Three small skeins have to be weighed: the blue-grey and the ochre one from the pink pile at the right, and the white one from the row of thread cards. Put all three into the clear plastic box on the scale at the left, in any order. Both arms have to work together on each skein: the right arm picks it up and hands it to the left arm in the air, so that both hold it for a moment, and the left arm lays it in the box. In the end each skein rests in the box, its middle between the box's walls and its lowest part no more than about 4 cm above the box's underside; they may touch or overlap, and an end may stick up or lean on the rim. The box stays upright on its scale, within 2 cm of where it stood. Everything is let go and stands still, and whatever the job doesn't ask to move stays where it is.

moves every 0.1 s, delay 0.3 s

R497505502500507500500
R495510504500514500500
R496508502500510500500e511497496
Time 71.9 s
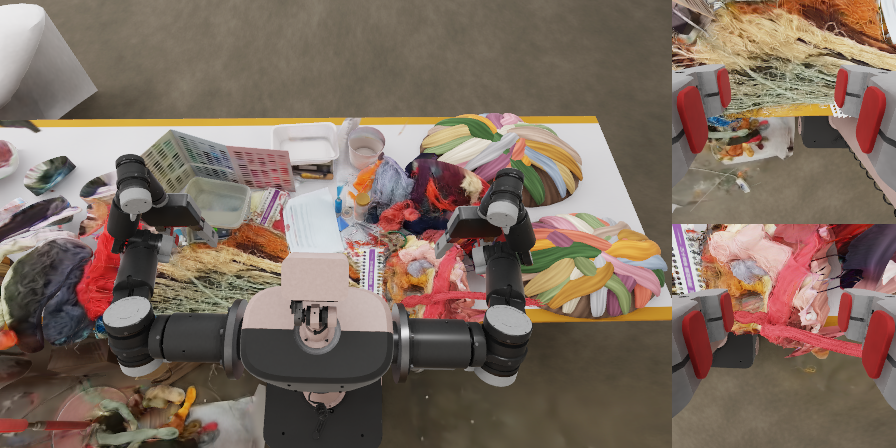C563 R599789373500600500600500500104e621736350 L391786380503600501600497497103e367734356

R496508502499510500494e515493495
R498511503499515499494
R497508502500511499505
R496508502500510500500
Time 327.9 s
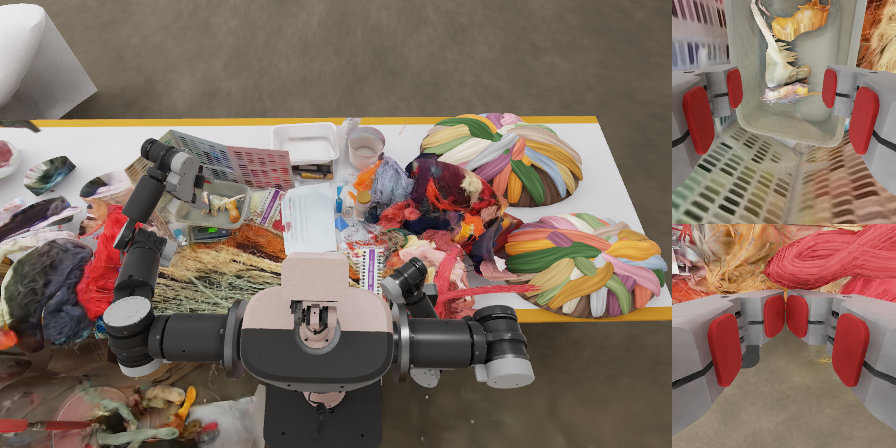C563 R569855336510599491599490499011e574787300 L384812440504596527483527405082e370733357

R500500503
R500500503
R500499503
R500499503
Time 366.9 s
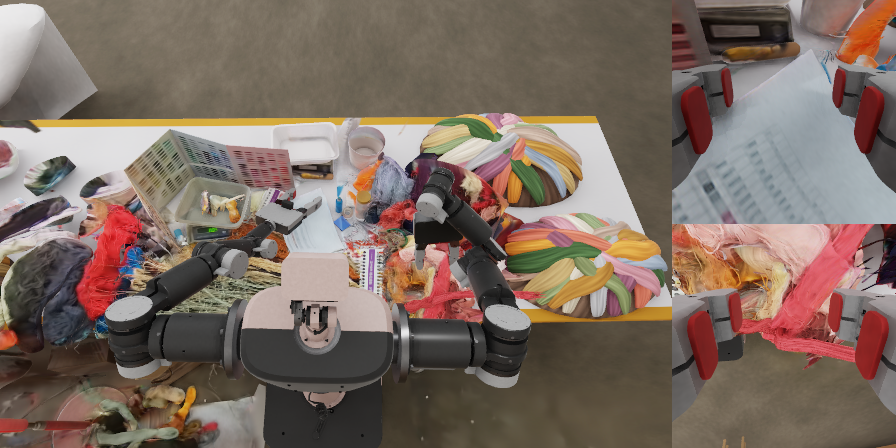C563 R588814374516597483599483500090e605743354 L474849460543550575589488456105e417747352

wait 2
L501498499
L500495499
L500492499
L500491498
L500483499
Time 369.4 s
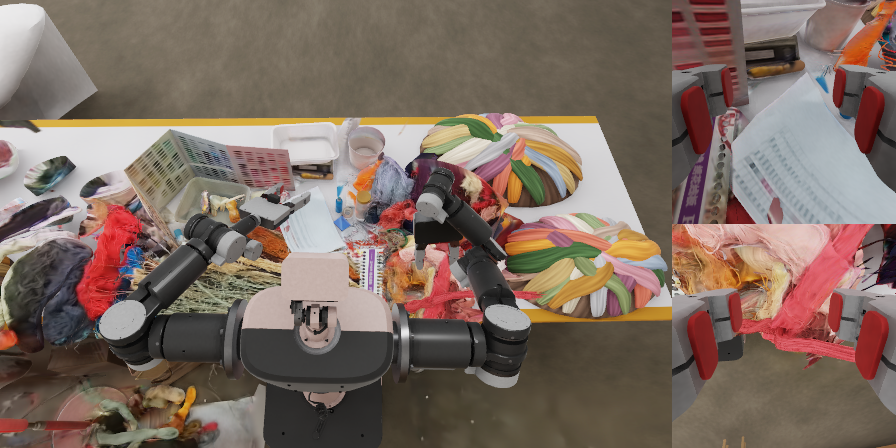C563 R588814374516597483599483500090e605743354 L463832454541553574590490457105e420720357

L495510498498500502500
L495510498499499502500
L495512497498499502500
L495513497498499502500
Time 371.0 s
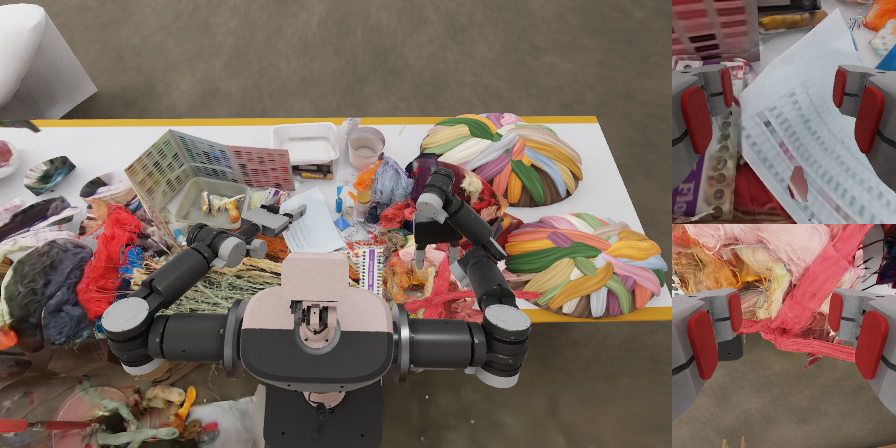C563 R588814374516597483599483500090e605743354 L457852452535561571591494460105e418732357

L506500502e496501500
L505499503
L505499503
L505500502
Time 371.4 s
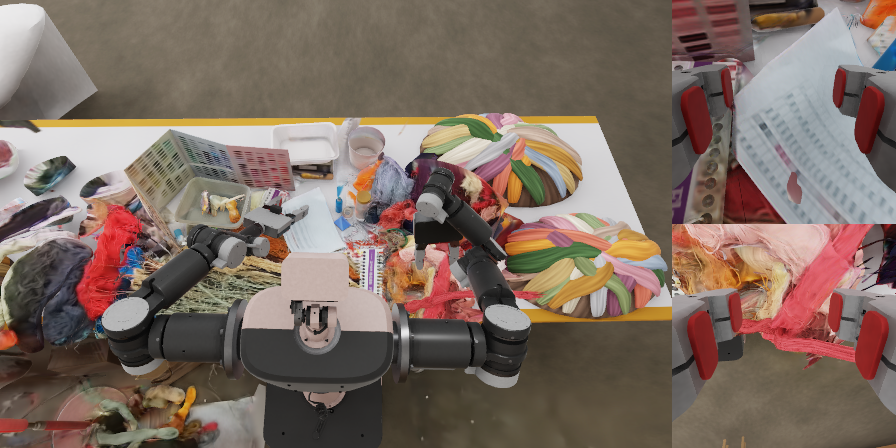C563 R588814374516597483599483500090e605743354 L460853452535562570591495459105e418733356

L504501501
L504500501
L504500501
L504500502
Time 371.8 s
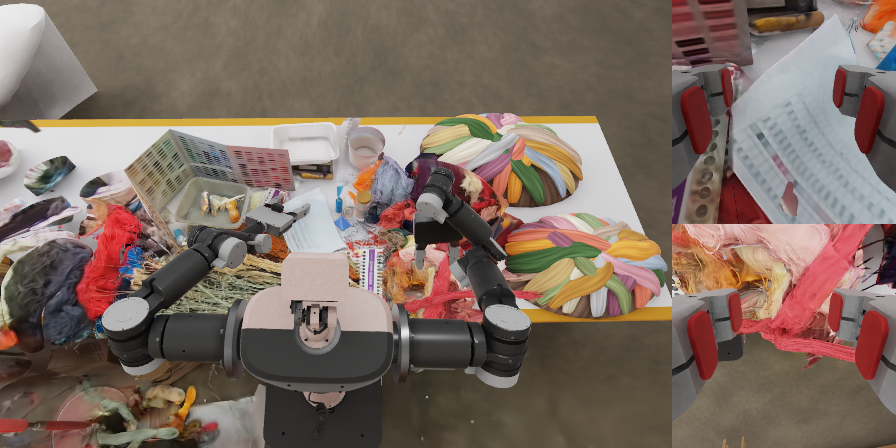C563 R588814374516597483599483500090e605743354 L461852453535561571591494460105e418733356

L503500501
L503500501e495500501
L502500501e494501501
L501500501
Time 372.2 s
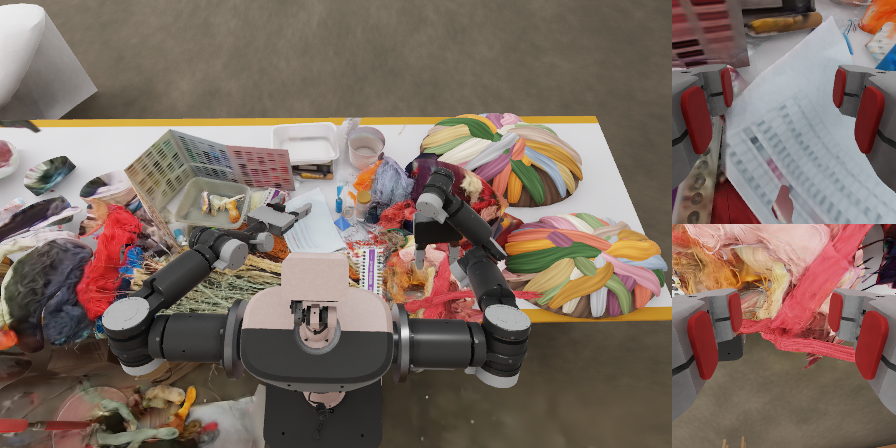C563 R588814374516597483599483500090e605743354 L463852454535561571591494460105e419734356

L502499501
L502500501
L502500501
L502500501
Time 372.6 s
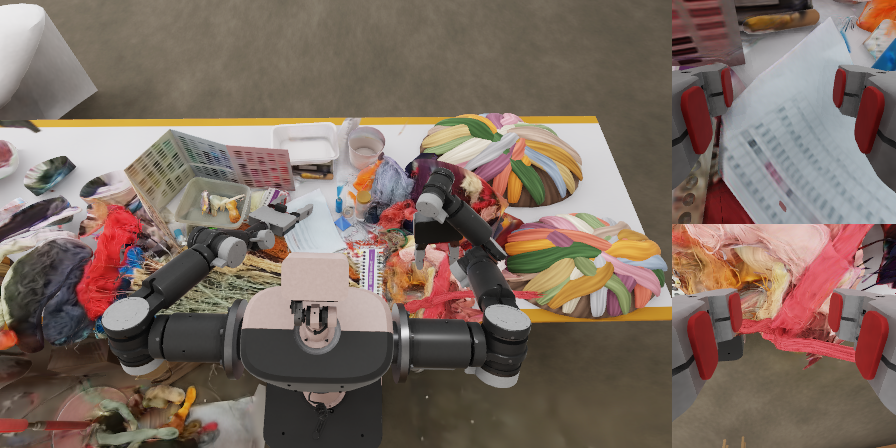C563 R588814374516597483599483500090e605743354 L464852454535561571591494460105e418735356

L503500501
L503500501
L503500500
L502500501e495501501
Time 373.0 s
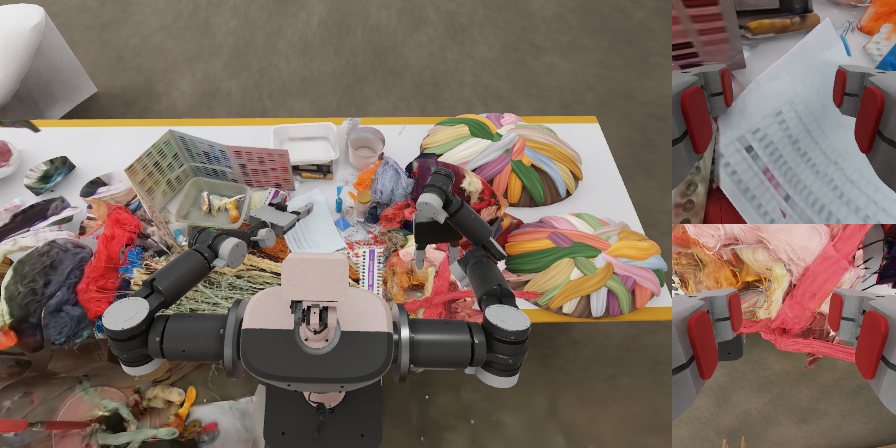C563 R588814374516597483599483500090e605743354 L464852455535561571591495460105e418735356

Le494501501
hold
hold
hold
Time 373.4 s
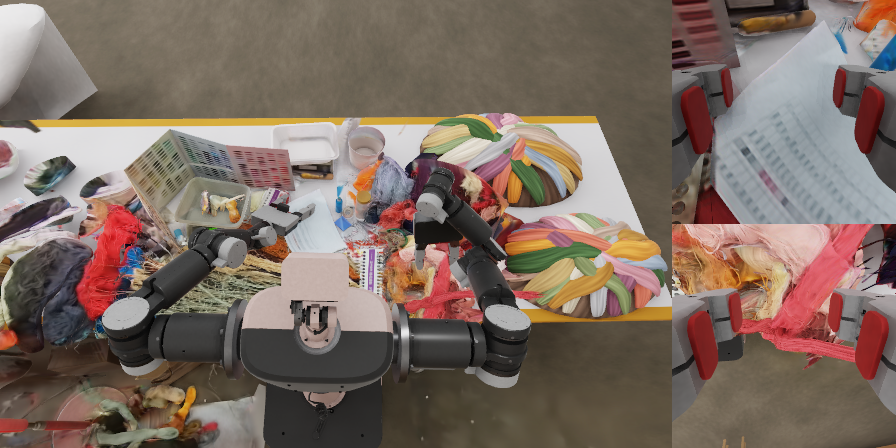C563 R588814374516597483599483500090e605743354 L466853454535562570591495459105e418735355

hold
L500497501
L500493503
L500489505
L500486506
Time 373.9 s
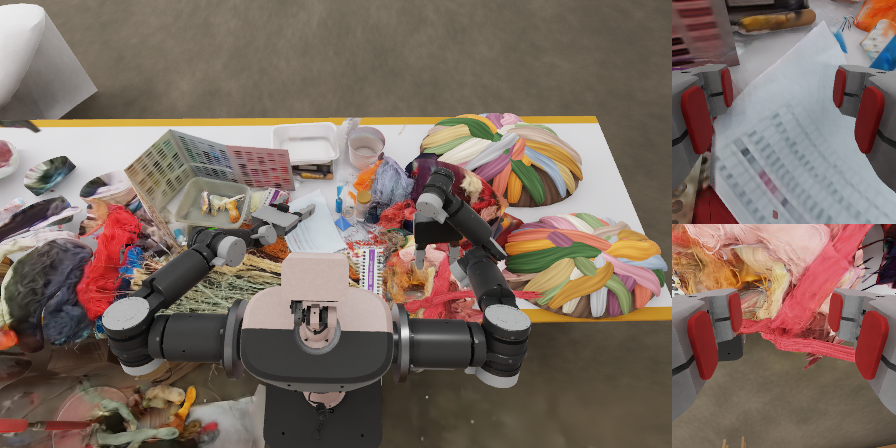C563 R588814374516597483599483500090e605743354 L466852454535562570591494459105e417735356

L501481504
L501477502501500499500
L500471500503501496500e484479506
L498468498503501495500e497476503
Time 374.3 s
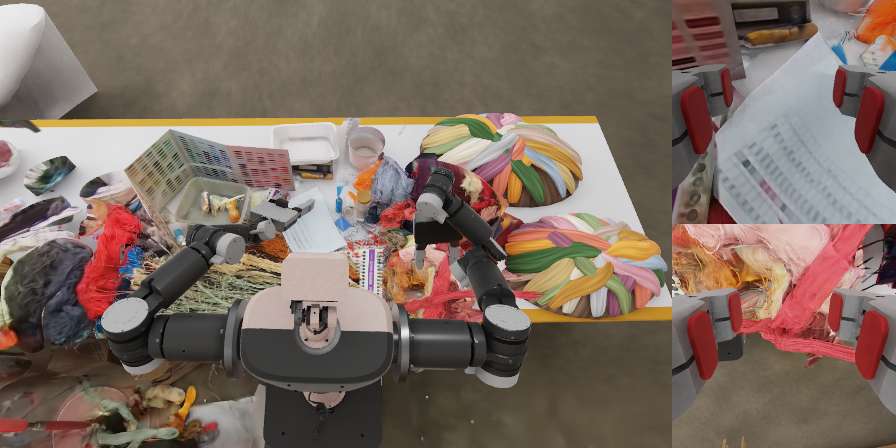C563 R588814374516597483599483500090e605743354 L465846456535562571591495459105e417730357

L498465496504501494500
L500479497503503499500
L501496498
hold
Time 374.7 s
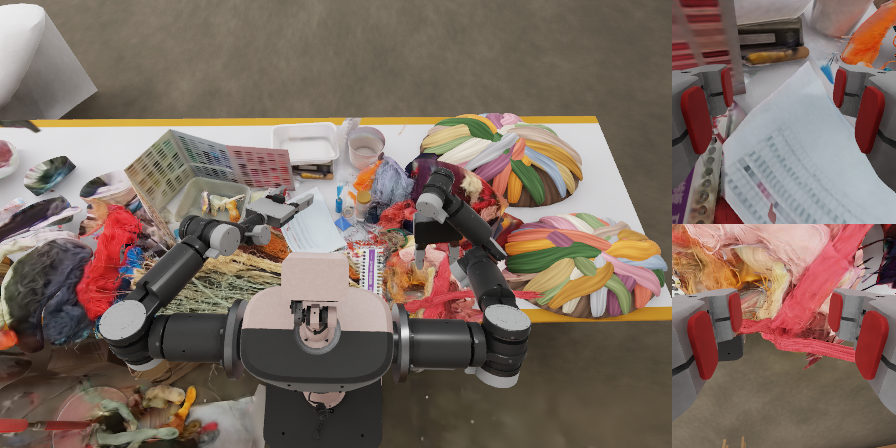C563 R588814374516597483599483500090e605743354 L465833456540555573591488460106e417722358

hold
hold
hold
hold
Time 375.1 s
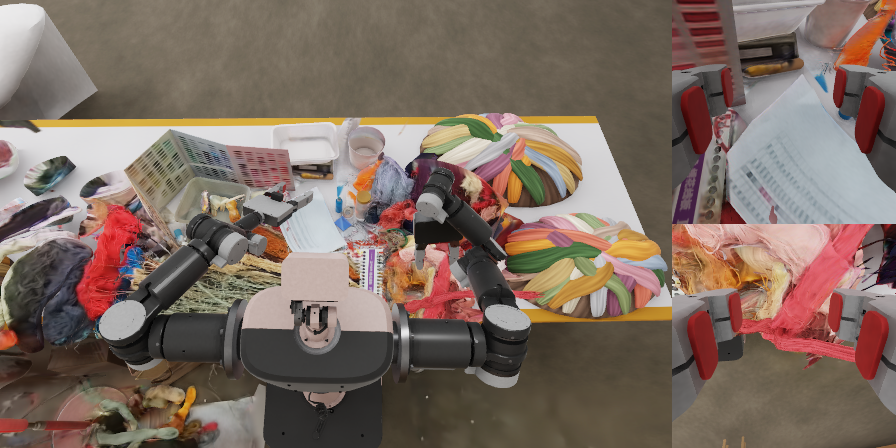C563 R588814374516597483599483500090e605743354 L465831456541555573590490458106e422719356

hold
hold
hold
hold
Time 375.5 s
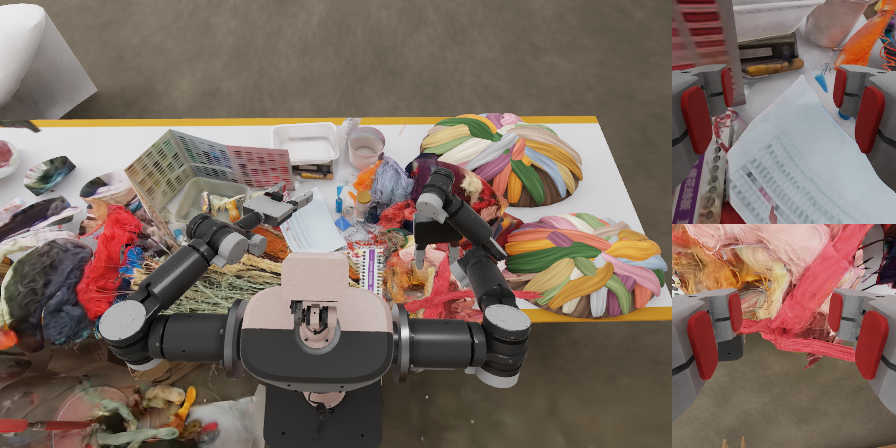C563 R588814374516597483599483500090e605743354 L465832456541555573590490458106e422719356

hold
hold
hold
hold
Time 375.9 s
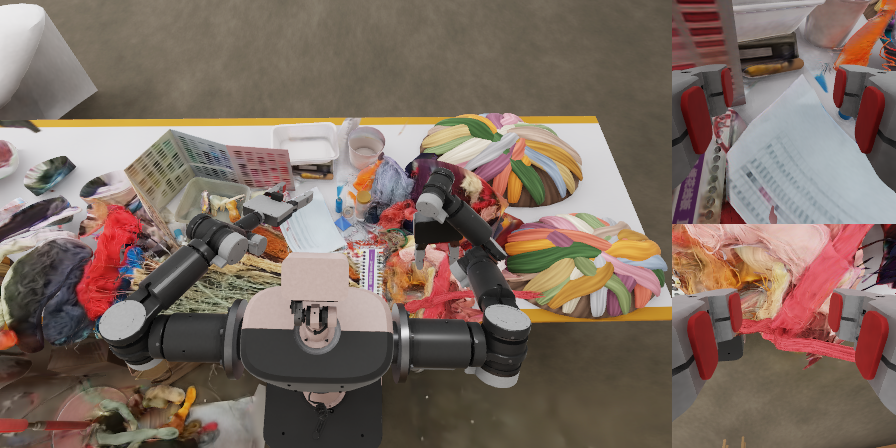C563 R588814374516597483599483500090e605743354 L465832456541555573590490458106e422719356

done
